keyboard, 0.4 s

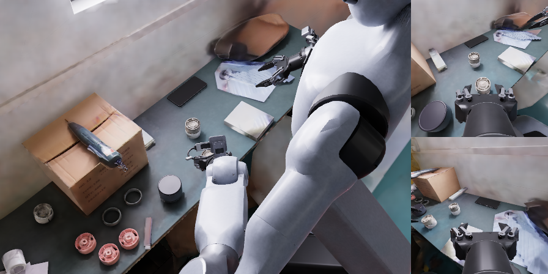R 183 829 1042, -80 58 14, 18 1 98, 90. L 15 911 757, -11 65 75, 99 -2 16, 69. Camera 1018, 0 74 68, 100 0 0

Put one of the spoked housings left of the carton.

L> a3 f26 w21
